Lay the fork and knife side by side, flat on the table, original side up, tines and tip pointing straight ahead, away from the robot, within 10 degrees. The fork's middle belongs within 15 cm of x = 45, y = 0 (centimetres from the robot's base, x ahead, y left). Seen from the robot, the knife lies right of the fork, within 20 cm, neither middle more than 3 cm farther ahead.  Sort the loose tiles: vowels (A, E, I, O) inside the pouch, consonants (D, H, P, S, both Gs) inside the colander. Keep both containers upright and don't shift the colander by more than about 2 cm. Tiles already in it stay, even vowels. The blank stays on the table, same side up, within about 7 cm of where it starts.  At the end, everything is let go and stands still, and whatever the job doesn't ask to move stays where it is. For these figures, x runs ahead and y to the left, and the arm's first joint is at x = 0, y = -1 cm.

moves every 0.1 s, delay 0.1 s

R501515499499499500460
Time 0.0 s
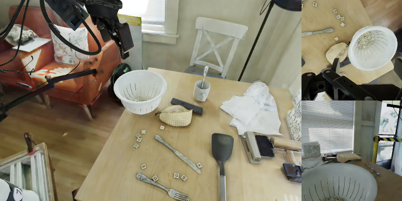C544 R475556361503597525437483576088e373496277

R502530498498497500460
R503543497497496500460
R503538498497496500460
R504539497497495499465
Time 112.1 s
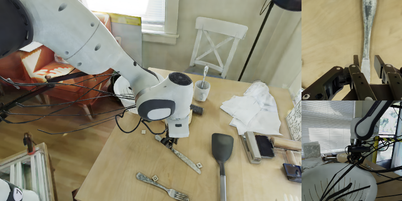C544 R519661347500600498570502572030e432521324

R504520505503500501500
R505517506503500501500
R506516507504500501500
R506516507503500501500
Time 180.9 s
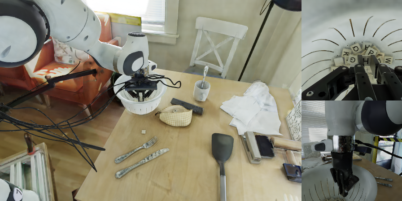C544 R485653407499600497400499497017e429521328

R508513511
R508511511502501499514
R508510511502501499514
R507509511502500499514
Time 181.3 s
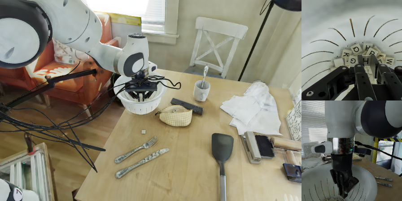C544 R486654408499600497400499498025e430522329

R506509509502500499505
R504507506
R503504503
hold
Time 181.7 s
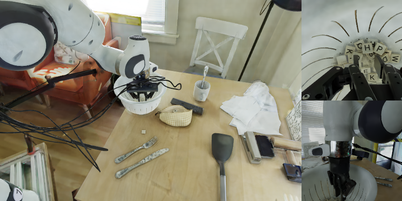C544 R487656410500600499400500498030e431524330

hold
R499497499
R499498499
R498498498
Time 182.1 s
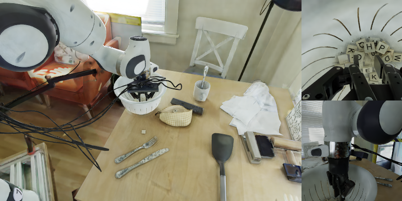C544 R488656411500600499400500498030e431524330

R498498498
R499498498
R499498498
R499498498
R499498498
R499492498
R499486498
R498463498
R497441497
R495424496
R493415496
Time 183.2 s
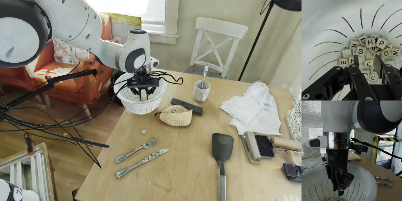C544 R489647411502600499400502498030e428521328

R491416497500500503500
R490421498500500504500
R491449498501499505500
R492474499501498505500
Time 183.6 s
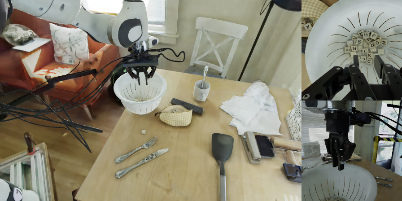C544 R489622410504600498400504500030e421512322

R493494500501498505500
R494503501501498505500
R494505501501498505500
R494504502501498505500
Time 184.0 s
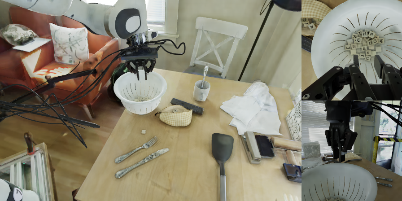C544 R488617410504600498400504499030e419510320

R495504502501498504500
R497503502501499503500
R499501502
hold
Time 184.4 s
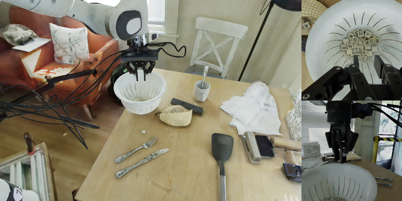C544 R487618410500600499400500498030e419510320

R501499502
R501499502
R501499502
hold
hold
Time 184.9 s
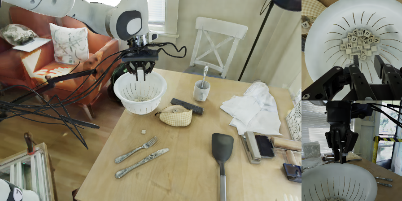C544 R487618410500600499400500498030e420510320

hold
hold
hold
hold
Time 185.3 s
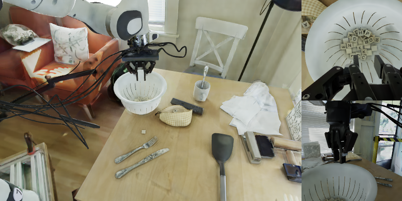C544 R487618410500600499400500498030e420510320

hold
hold
hold
hold
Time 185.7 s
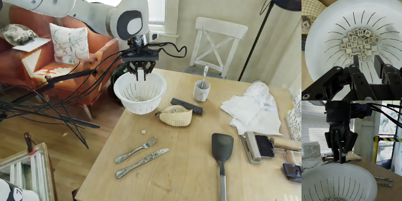C544 R487618410500600499400500498030e420510320

hold
hold
hold
hold
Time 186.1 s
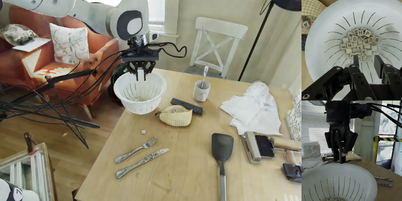C544 R487618410500600499400500498030e420510320

hold
hold
hold
hold
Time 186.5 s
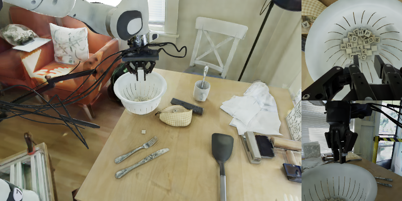C544 R487618410500600499400500498030e420510320

done
